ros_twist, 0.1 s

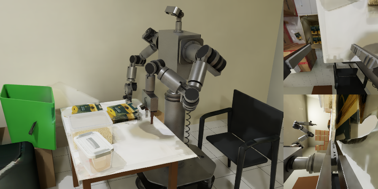R 268 -263 79, 16 98 -12, 9 -14 -99, 1. L 383 432 251, 2 -1 -100, -4 -100 1, 78. Camera 905 1739 908, -32 -88 -34, -94 34 0

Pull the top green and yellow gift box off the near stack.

right_twist: {linear: {x: 0.000, y: 0.000, z: 0.000}, angular: {x: 0.00, y: 0.00, z: 0.00}}
right_gripper: {position: 0.000}
left_twist: {linear: {x: 0.000, y: 0.000, z: 0.000}, angular: {x: 0.00, y: 0.00, z: 0.00}}
left_gripper: {position: 0.078}
